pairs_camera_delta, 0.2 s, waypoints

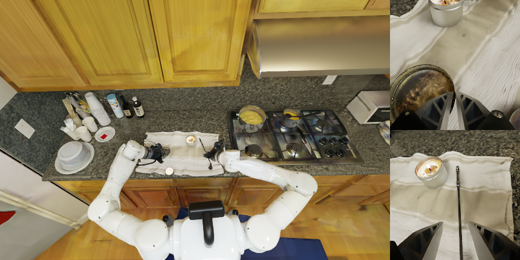R 95 148 1169, -31 -2 95, 95 -3 31, 30. L -196 175 1225, 55 19 81, 55 64 -53, 2. Camera 1116, -2 -63 -78

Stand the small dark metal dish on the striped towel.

R: position x=+0 y=+0 z=+0 rotation rx=+0.1 ry=+0.0 rz=+0.0 grip=+1 | L: position x=-16 y=-11 z=+11 rotation rx=-0.1 ry=-2.1 rz=-3.4 grip=-2
